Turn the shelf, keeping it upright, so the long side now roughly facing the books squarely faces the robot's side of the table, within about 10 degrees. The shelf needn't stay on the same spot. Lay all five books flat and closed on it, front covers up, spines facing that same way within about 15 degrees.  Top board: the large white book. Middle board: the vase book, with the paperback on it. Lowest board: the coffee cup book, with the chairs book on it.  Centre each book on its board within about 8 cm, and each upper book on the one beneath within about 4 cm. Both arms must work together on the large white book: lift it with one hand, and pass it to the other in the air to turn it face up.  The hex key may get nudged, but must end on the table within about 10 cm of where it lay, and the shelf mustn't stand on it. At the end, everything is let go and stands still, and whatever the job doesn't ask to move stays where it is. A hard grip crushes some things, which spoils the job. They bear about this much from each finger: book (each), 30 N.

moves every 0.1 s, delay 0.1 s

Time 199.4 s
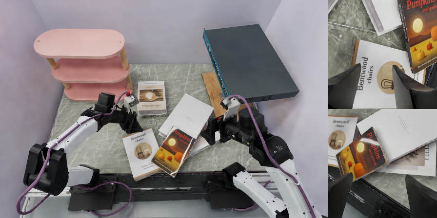C558 R549675336447557563584522550080 L480707352584552518545455423050

L527510471473506486500
L524507472475506487500
L521504473477506488500
L521507471476507489500
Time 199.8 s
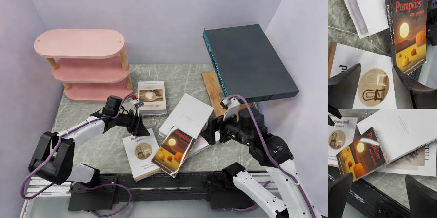C558 R549675336447557563584522550080 L488712348589546509539436434050

L516507472479507491500
L513505474481507492500
L511503475483507493500
L510504475483507493500
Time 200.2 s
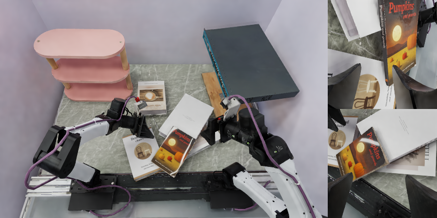C558 R549675336447557563584522550080 L492714346591541503535427441050

L509506474483508494500
L507506474483507495500
L507506474483508495500
L507506474484508495500
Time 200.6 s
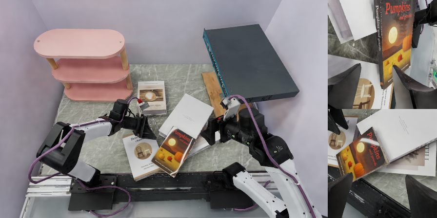C558 R549675336447557563584522550080 L495715344592538499532422447050

L505505476485508496500
L502504477487507497500
L500502479489507497500
L499502479490507497500
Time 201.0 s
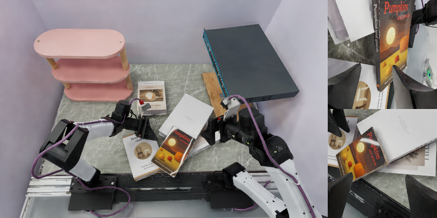C558 R549675336447557563584522550080 L497716343593536497530419450050

L499502479490507497500
L498503479490507498500
L498503481491506498500
L499501485493505498500
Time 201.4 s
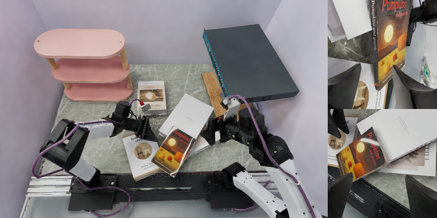C558 R549675336447557563584522550080 L497716341593535494528417452050

L499500489495504499500
L499500493497502500500
L499500497
hold
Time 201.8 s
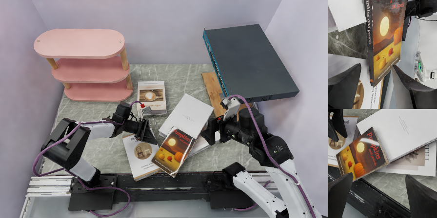C558 R549675336447557563584522550080 L497716338594533488525414456050

hold
L500499502
L500499502
L500499502
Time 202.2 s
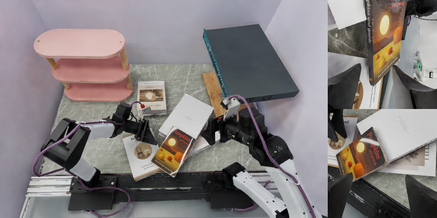C558 R549675336447557563584522550080 L496716337593533488525413457050

L500499502
L500499503
L500499502
L500499502
L510504502
L519509501
L528512500
L531515501
L531514503500496500500
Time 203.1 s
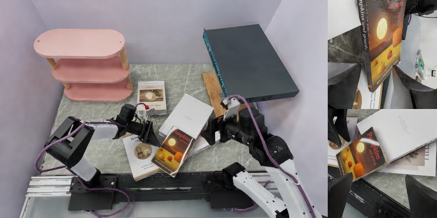C558 R549675336447557563584522550080 L502718335593533485524414455050

L531512505500495499500
L522505507499496497492
L513499508498496495492
L506492509498497492484
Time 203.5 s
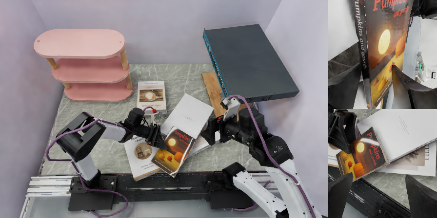C558 R549675336447557563584522550080 L509722334593533484523413457045

L503489506497498491484
L500491502495500491484
L499490500494501491484
L499488500494502490484
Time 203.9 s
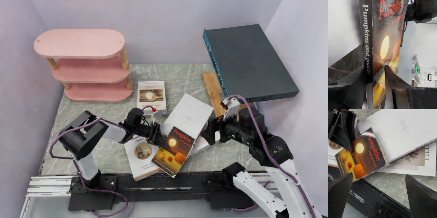C558 R549675336447557563584522550080 L510720335595527485519411458024

L499487499494503490486
L498475501496501492488
L498465504497499495490
L486460514496491497491
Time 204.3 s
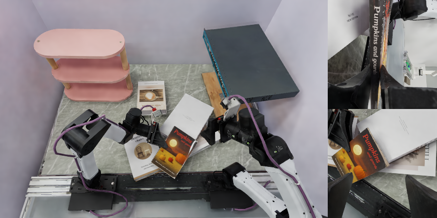C558 R549675336447557563584522550080 L510716333596518480510408462013

L474456523495484496495
L465463530494478495495
L461475530492476496495
L473485522493482497490
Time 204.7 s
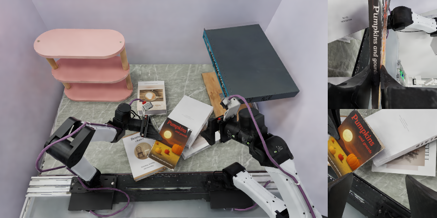C558 R549675336447557563584522550080 L502706339599515494512407466012

L474486524495481496490
L473485528497479495490
L478486522499483495490
L475485528500480495490
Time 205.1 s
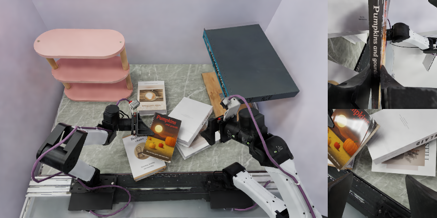C558 R549675336447557563584522550080 L493705345598515511517404478012

L474484530501479494490
L467486533500475494490
L462487537499471495490
L462486538500471495490
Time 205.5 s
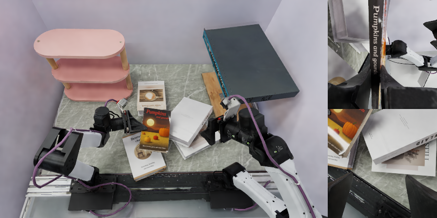C558 R549675336447557563584522550080 L484706352594514530519403486012

L462485537500471495490
L461486538500471496490
L459488538499471496490
L470487528501479497490
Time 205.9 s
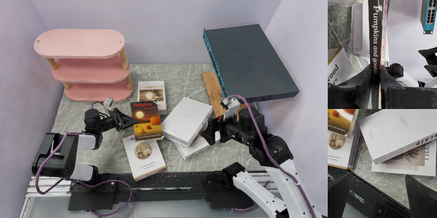C558 R549675336447557563584522550080 L472706361583515554521402496012

L469489528500479497490
L467491528499478497490
L472491523499481497490
L467492526499478497490
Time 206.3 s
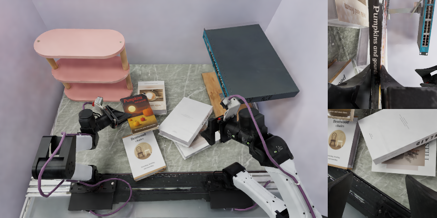C558 R549675336447557563584522550080 L463706368571517568520402503012

L464492528499477497490
L470491524500480497490
L464492527501477498490
L462493529501476498490
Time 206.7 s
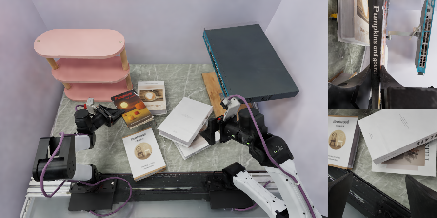C558 R549675336447557563584522550080 L455707374558520579518402512012

L468491525502480498490
L463493527502477499490
L460494530502475499490
L466493526502479499490
